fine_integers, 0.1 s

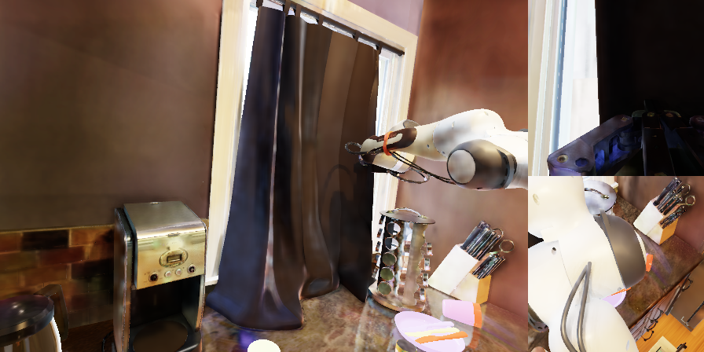R 802 -422 509, 79 -42 -45, 46 89 -2, 0. Camera 50 619 538, 84 -54 -10, -54 -84 8
80216,-42160,50941,4764,19950,-3159,43

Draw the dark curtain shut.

81776,-42726,50988,5002,19392,-3266,45
